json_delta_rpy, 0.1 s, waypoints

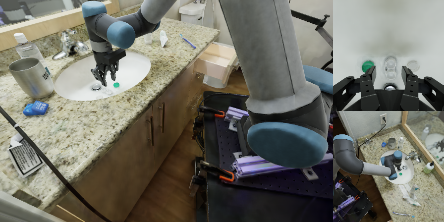R 626 -227 -70, 6 -3 -100, 40 92 0, 46. Camera 297 349 372, 7 -69 -72, -99 -13 4

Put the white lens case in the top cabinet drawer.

{"arm": {"position": {"x": 9.5, "y": 2.5, "z": -8.5}, "rotation": {"roll": -0.1, "pitch": 0.2, "yaw": -0.1}, "grip": 0.55}}
